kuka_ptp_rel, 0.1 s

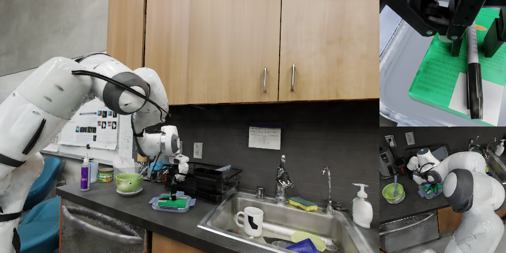R joints 118 -37 -123 -112 -47 129 75, 611 -119 165, 6 -8 -99, -82 -57 0, 30. Camera -177 -547 504, 91 41 0, 41 -91 4

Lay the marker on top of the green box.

PTP_REL {A1 -1.08, A2 1.06, A3 1.26, A4 -0.36, A5 0.98, A6 -0.82, A7 -0.56}
GRIP(29.6)
